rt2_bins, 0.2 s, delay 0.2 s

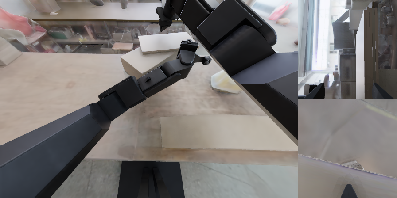R 808 -50 315, 45 21 -87, 41 -91 -1, 0. L 655 -166 301, 95 -31 1, 1 0 -100, 47. Base. Camera 218 24 526, 50 0 -86, 0 -100 0

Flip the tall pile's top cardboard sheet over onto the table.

0 129 124 128 128 127 127 255 128 128 128 128 128 128 132 128 128 128
